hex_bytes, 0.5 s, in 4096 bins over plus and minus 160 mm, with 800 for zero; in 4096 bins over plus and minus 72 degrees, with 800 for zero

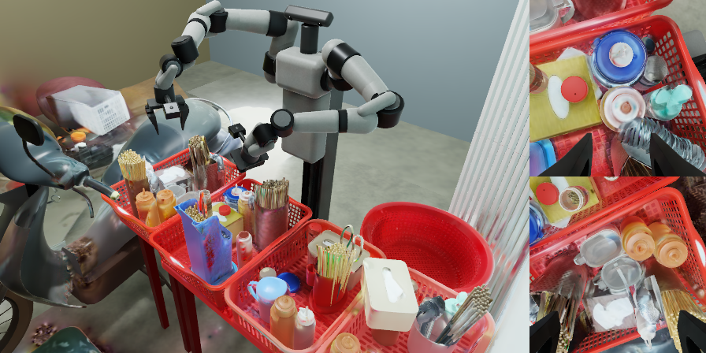R -288 559 1075, 1 100 -5, -92 -1 -39, 72. L -63 684 1053, -21 83 52, 86 -9 50, 35. Camera 983, 0 56 83, 100 0 0

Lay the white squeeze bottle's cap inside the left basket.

800800800800800800327935887DBF79F5C396B992
